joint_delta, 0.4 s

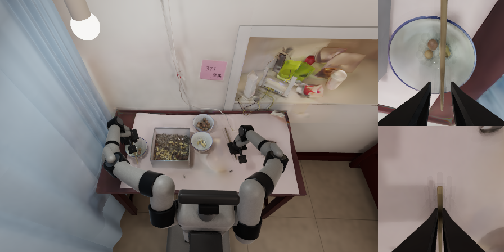R joints -54 32 -66 -64 -90 -62 -18, 448 -208 31, 0 0 -100, -25 97 0, 6. L joints -50 50 -42 -54 -78 -67 -27, 465 420 107, 8 2 -100, -38 93 -2, 29. Camera -195 47 1300, 55 2 -83, 3 -100 -1

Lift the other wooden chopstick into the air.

R492503496494506492494494 L485509488495520493484501
